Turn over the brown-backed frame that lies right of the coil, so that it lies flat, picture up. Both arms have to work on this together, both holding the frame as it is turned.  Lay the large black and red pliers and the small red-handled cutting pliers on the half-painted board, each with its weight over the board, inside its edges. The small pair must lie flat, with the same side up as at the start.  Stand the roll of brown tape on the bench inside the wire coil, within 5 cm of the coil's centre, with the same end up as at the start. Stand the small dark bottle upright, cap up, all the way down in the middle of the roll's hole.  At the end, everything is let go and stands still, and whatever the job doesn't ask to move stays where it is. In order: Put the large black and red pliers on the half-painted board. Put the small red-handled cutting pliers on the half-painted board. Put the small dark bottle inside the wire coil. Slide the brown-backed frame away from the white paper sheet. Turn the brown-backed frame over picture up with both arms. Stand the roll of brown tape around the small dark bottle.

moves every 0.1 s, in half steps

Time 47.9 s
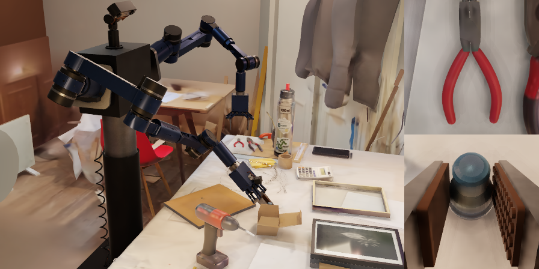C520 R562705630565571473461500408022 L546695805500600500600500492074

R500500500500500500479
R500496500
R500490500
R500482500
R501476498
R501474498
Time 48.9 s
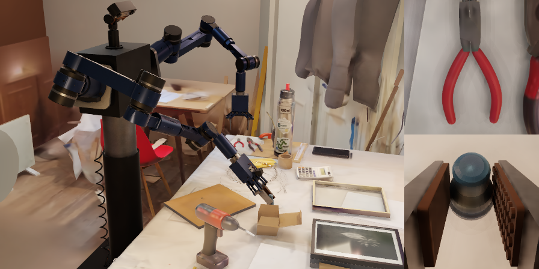C520 R562696630565571472461500408021 L546695805500600500600500492074

R500474500
R501486498
R501496498
hold
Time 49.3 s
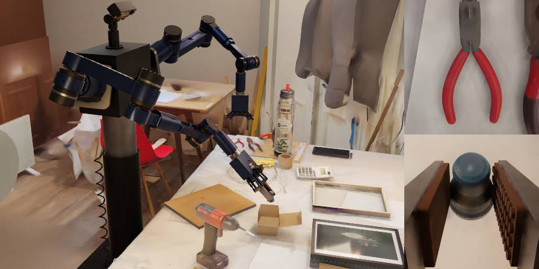C520 R562693630565570472461500408021 L546695805500600500600500492074

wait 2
R502502523501492503490
R505510583499474504490
R505516655501452506490
R494516715503436507490
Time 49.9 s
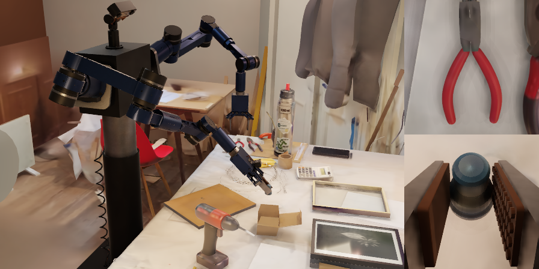C520 R562696654568573490487499401021 L546695805500600500600500492074

R477508737502428501490
R461500747504424498490
R450492719502434497490
R453486673502448494490
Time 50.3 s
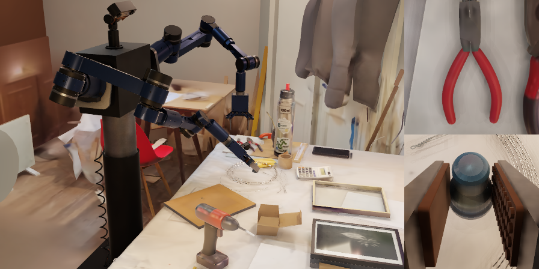C520 R554695703564572527539500408021 L546695805500600500600500492074

R466490605502468497490
R486496539501490498490
R498498506
hold
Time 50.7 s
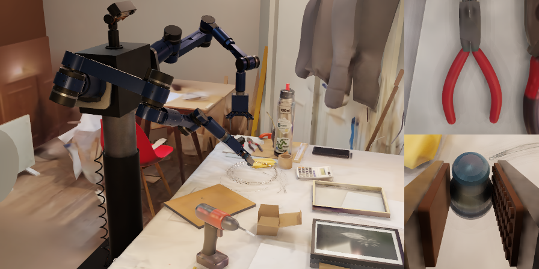C520 R551694712562571533547500412021 L546695805500600500600500492074

hold
hold
R499510502
R500518500
R500522500
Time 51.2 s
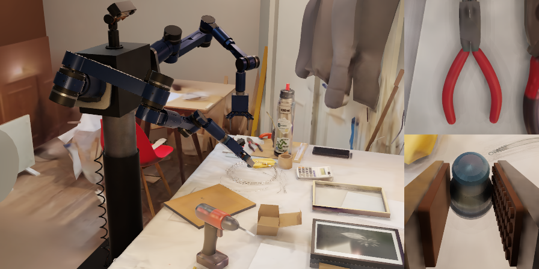C520 R551697712562571533547500412021 L546695805500600500600500492074

R500520500
R500520500
R500520500
R498520499
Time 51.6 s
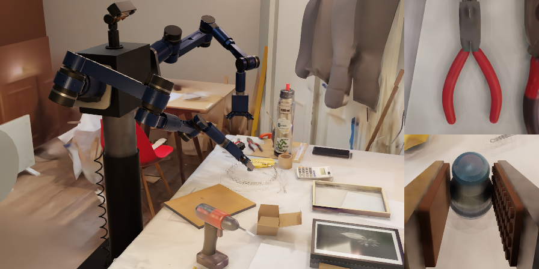C520 R551701712562571533547500412021 L546695805500600500600500492074

R497518501
R500514500
R500512500
R500508500
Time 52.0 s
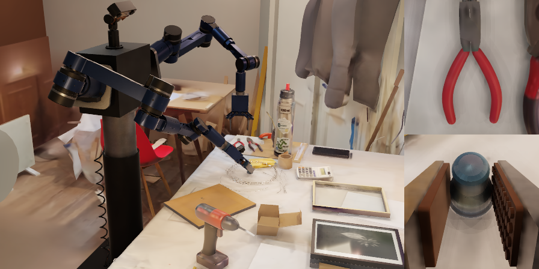C520 R551704712562571533547500412021 L546695805500600500600500492074

R500506500
R500502500500500500528
R499500502500500500528
R500500500500500500524
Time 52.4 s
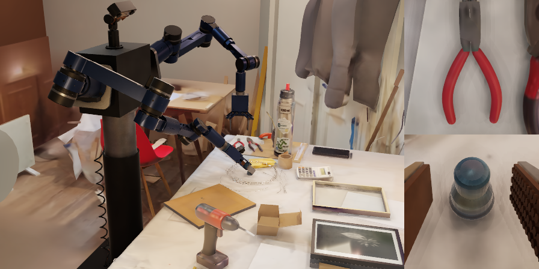C520 R551704712562571533547500412043 L546695805500600500600500492074

R500500500500500500507
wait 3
R500494500
R500486500
R500480500500500500529
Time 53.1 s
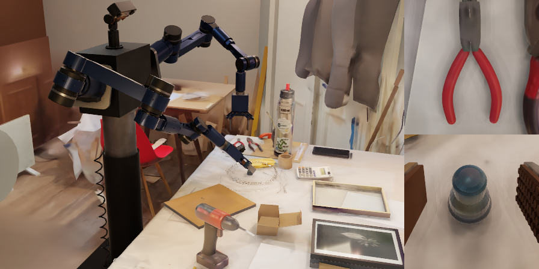C520 R552702712563571533547500412051 L546695805500600500600500492074

R500478500500500500529
R500478500500498500520
R503476499500498500505
R503476499
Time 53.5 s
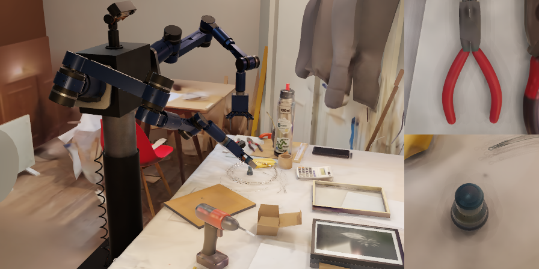C520 R552698712562571533547500412074 L546695805500600500600500492074

R500476500
R500476500
R501476498
R500486500
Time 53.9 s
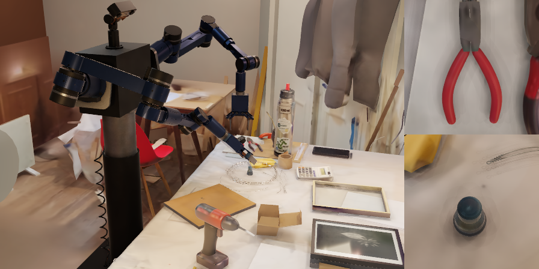C520 R552693712562571533547500412074 L546695805500600500600500492074

hold
hold
hold
R507504486501506503500
R523512443499522509500
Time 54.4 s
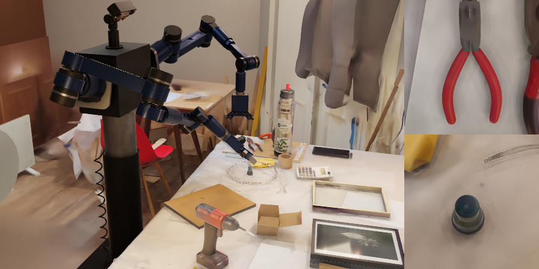C520 R552694709562572531544501410074 L546695805500600500600500492074

R540518390499542516500
R543520348502556523500
R534520319504568527500
R520514300504578529500
